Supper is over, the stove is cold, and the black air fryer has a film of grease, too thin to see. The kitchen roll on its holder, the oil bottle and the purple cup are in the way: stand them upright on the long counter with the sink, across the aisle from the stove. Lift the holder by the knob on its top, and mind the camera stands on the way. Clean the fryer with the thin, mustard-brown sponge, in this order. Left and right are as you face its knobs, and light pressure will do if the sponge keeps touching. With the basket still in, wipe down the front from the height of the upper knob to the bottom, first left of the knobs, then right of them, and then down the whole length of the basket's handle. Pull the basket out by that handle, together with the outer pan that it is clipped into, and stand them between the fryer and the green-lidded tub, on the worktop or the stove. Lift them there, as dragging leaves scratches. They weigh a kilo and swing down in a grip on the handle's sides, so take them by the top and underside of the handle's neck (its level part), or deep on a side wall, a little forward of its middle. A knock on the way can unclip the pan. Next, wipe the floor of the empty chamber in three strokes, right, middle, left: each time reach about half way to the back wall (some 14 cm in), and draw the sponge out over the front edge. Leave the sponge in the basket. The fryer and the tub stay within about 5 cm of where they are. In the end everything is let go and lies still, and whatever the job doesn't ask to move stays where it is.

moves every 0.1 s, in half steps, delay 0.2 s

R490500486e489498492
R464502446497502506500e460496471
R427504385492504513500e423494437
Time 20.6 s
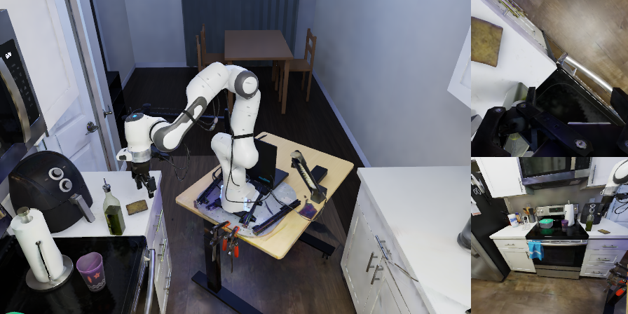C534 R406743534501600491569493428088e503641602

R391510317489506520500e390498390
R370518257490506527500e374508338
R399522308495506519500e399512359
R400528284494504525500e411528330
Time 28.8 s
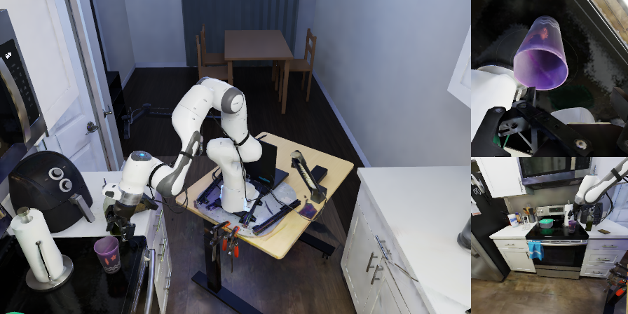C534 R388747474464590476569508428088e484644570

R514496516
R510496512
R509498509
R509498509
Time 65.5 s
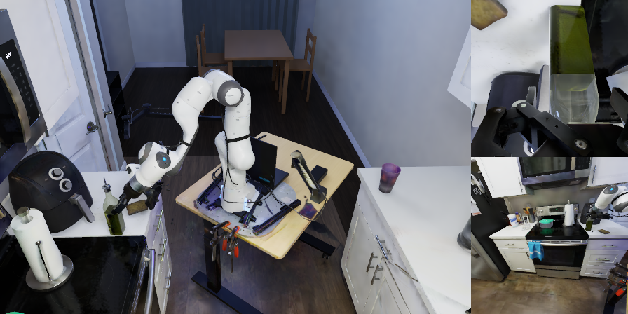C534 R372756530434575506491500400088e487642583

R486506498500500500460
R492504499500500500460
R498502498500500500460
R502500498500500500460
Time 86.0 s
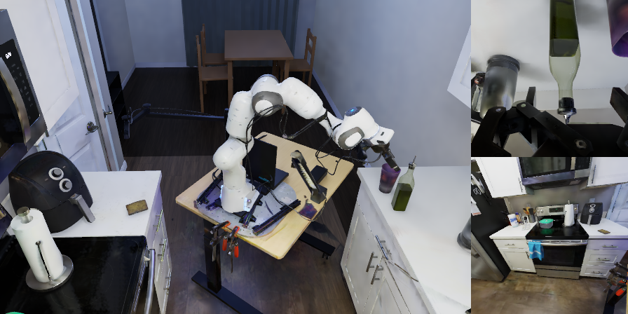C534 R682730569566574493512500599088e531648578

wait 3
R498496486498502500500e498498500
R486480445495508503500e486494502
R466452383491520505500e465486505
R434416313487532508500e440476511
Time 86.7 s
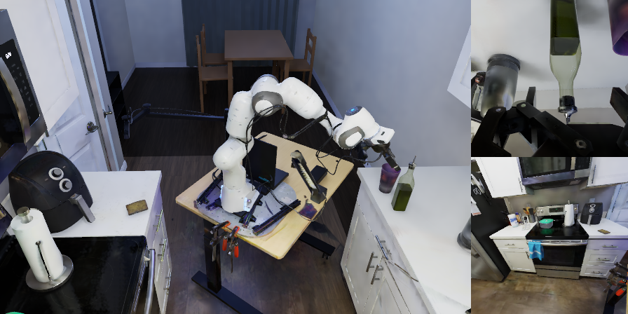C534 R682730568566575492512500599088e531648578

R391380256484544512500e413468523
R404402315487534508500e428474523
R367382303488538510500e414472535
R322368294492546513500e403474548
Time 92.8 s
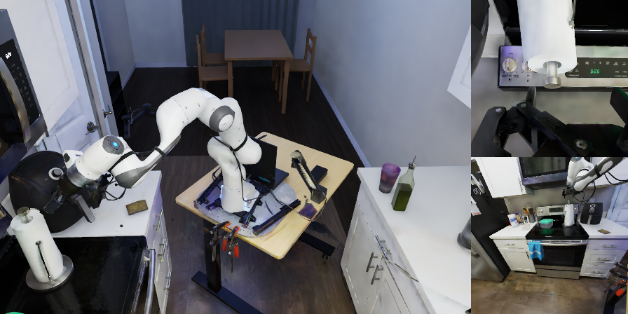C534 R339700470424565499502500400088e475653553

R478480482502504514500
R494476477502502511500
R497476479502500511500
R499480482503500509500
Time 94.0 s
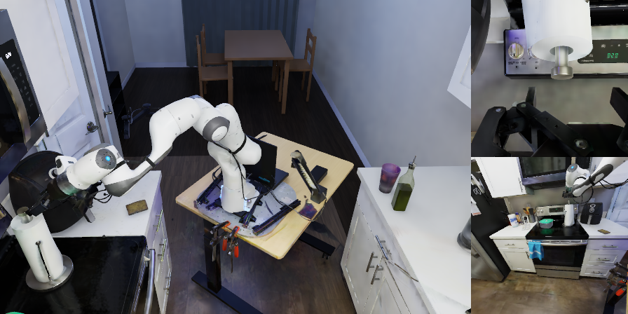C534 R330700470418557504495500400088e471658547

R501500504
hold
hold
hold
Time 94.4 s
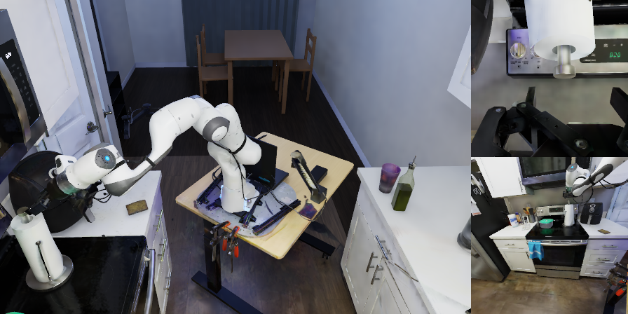C534 R330700471418557505494500400088e471658547

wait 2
R483514503500498500487
R463528504500498500487
R444540505498498500490
R435544502
R436540494
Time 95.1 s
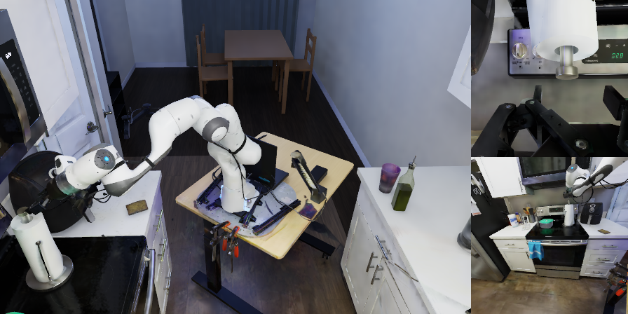C534 R329701472418557506493501400075e470659547

R443534489
R452526484498494498500
R460522482496494497500
R464518482496494497500
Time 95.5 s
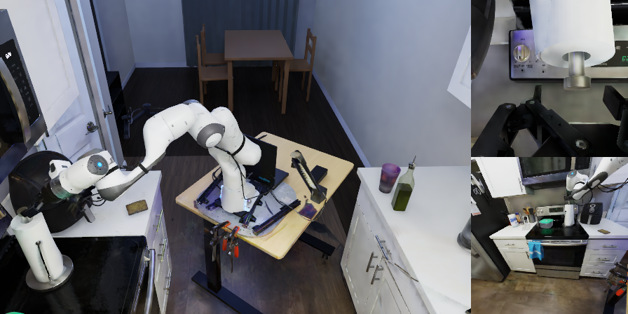C534 R321707475418557508492501400075e466663544

R473514482496494497500
R474514484496494497500
R474514484496492497500
R472516485496492497500
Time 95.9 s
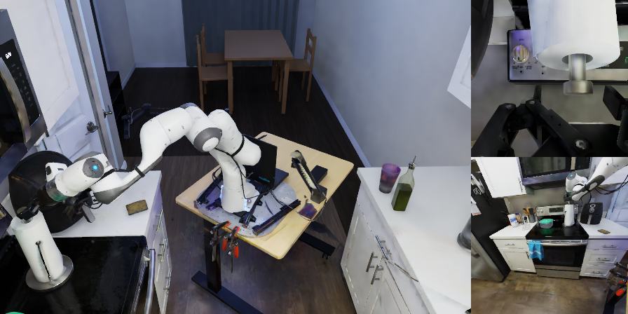C534 R318709474418557508491502400075e464665543

R472516487496492497500
R476514488496494497500
R480512487494494497500
R484510485494494497500
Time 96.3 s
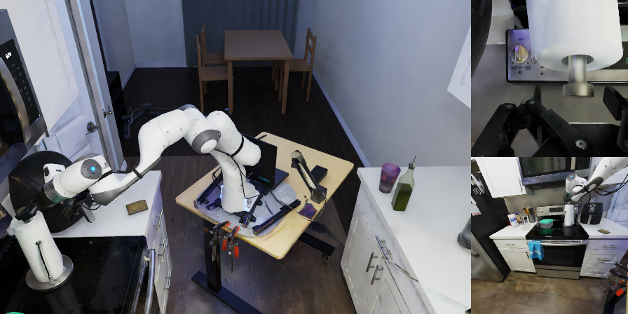C534 R316710474418556508492502400075e463667542

R486508486494494497500
R488508486496494497460
R488508486496494497460
R489506490496494497460
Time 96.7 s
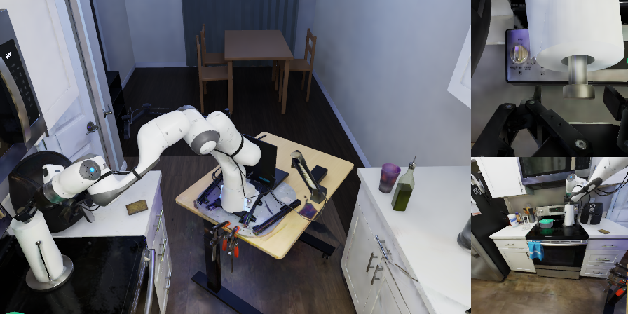C534 R315710474418557508492502400073e462668542

R491504493498496500460
R494502497498498500460
R500500498500498500460
R502500498500500500463
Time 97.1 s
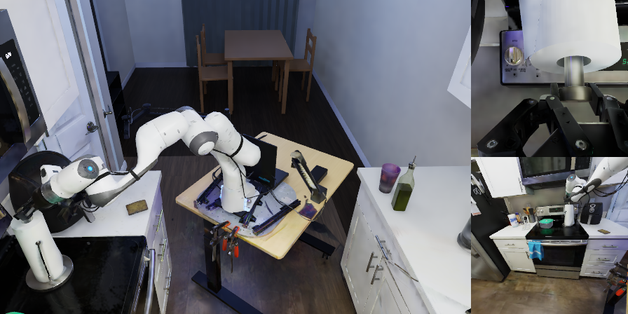C534 R314711473418557505494500400039e460668542

R502500498500500500463
R502500498500500500463
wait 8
R502476498
R502454498
R510428502500498500490
R515402508
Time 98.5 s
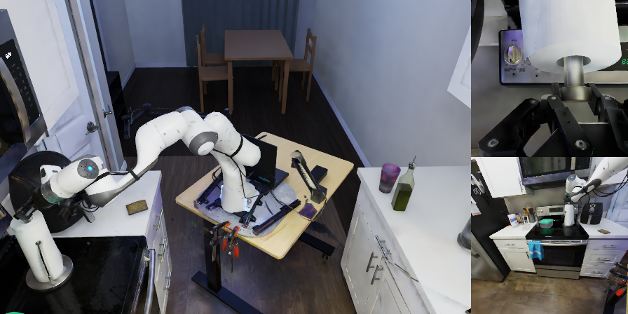C534 R314711472418558504495500400037e460668542

R543384523500490502490
R571376538502484502490
R592386549502480502490
R607402553502476500490
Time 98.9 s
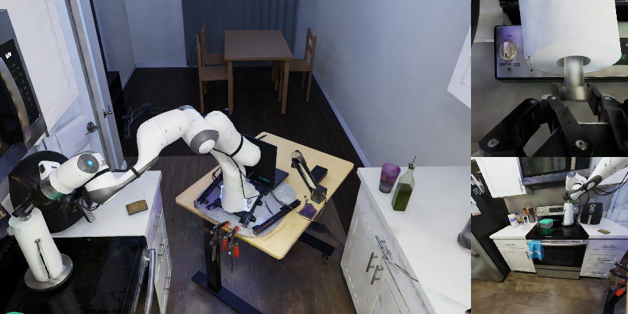C534 R315706470419558502497500400037e461667542

R613420556502476500490
R591442551502480500490
R591446551502480500490
R592444547502478502490
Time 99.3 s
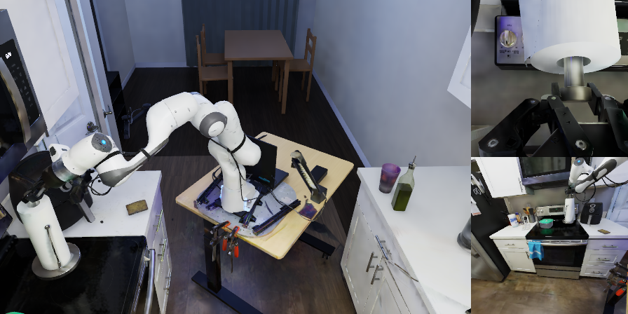C534 R327692473419558494507500400037e470655553

R596436547501476504490
R580440543499480504490
R596426544500476502490
R614412544500470502490
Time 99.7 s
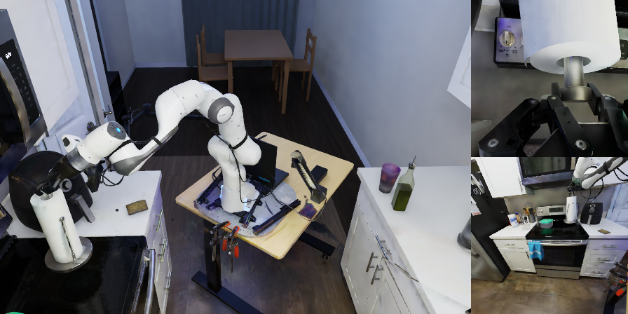C534 R336688476420558488515500401037e476649562

R631394541499464504490
R608410537499472504490
R611406538499470504490
R614404536499470504490
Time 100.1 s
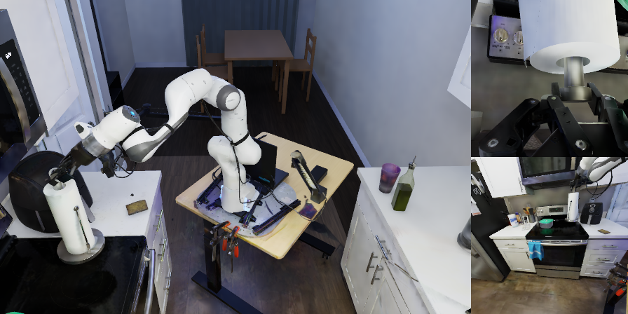C534 R351678479423559477528500404037e483643577

R623392531501466504490
R629380528500464502490
R632372525500464500490
R630372521498464500490
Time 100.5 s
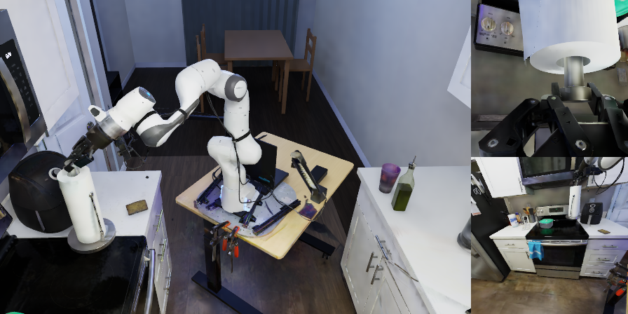C534 R365665480426557465543500410037e489641591

R625372518500464500490
R621374515500462500490
R615372514500464500490
R612368511498464500490
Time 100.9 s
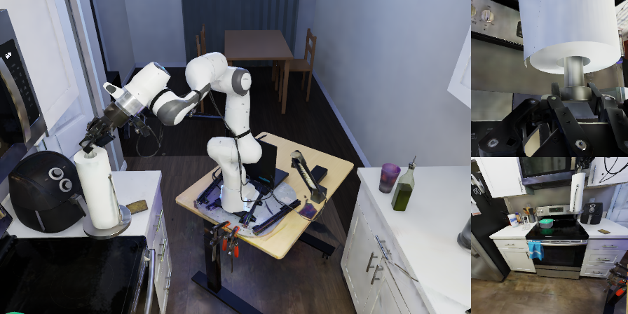C534 R383648480433558453558500419037e492642604

R608364509498464500490
R576398508498474502490
R541432510498486502490
R511462510
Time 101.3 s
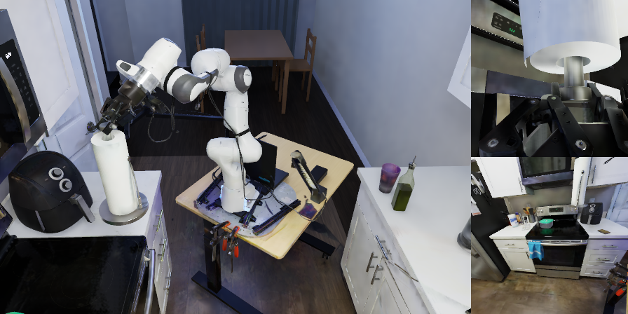C534 R400632480444558441572500431037e492644613

R497480508
R495482507
R495480507
R495480507
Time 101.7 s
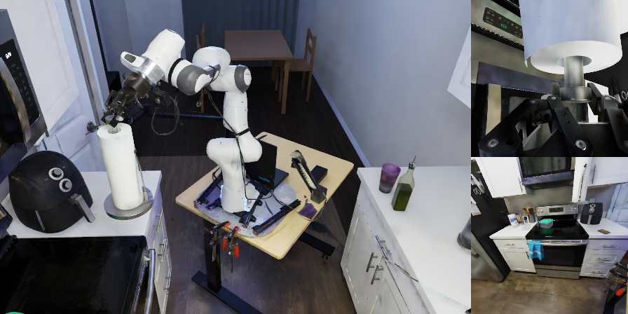C534 R404628481446558439575500434037e492645614

R495482505
R495488503
R498496502
hold
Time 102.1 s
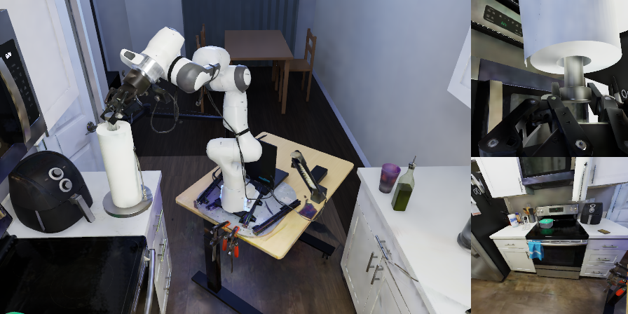C534 R404626481446557438575500434037e491645614

hold
hold
R526498504502494500490
R549496508502488500490
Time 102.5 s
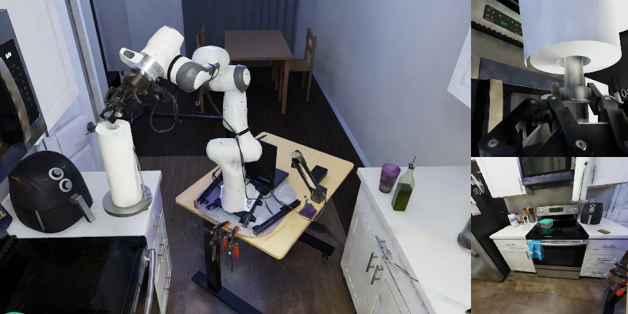C534 R404625481446557438575499434037e491645615

R577490514500482500490
R598488520500478500490
R606492523498478500490
R612498524498476498490
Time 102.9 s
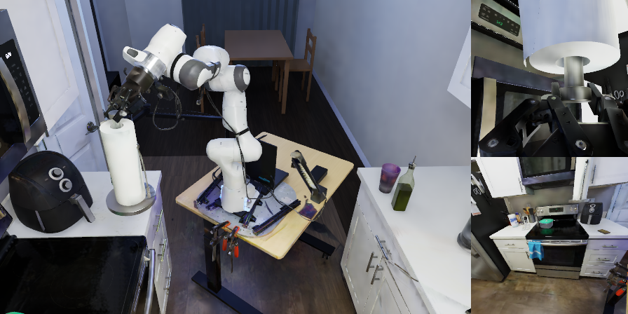C534 R409624481449558436578501437037e490645617

R612502524498474498490
R614504522500474498490
R590506518500478498490
R592504519500480500490
